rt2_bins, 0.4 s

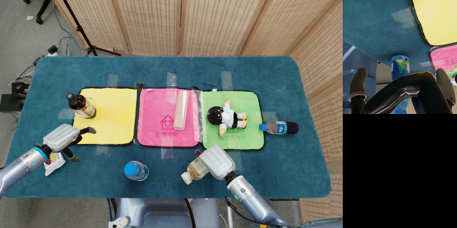R 303 -151 134, -17 35 -92, 79 61 8, 59, tips -32 92 117, -45 141 135, -48 85 91, -60 85 75, -70 83 58. L 361 314 128, -29 -64 -71, 91 -41 0, 98, tips 37 67 134, 49 159 134, 49 82 87, 57 80 67, 73 82 57. Camera 234 -23 856, 34 1 -94, 1 -100 0

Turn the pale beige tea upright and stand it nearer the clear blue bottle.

0 122 143 131 194 179 120 224 128 128 128 128 128 128 128 128 128 128 128 128 128 128 128 128 128 128 128 128 128 0 128 128 128 128 128 128 128 128 128 128 128 128 128 128 128
